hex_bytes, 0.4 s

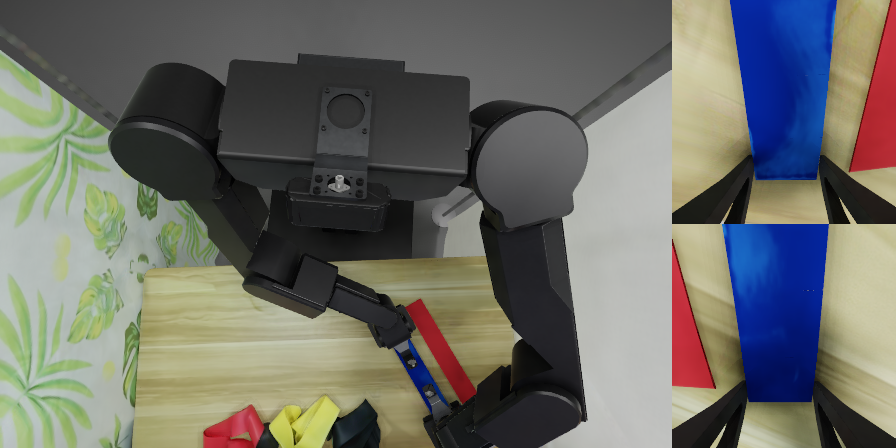R 142 1010 -71, 9 100 5, -88 10 -46, 50. L 270 1009 -297, 9 99 5, 88 -10 47, 50. Base. Camera 1028, 0 98 19, 100 0 0

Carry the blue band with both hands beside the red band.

7D082B8147DF7B882842A7C28417F87C97DD7D7420800800800
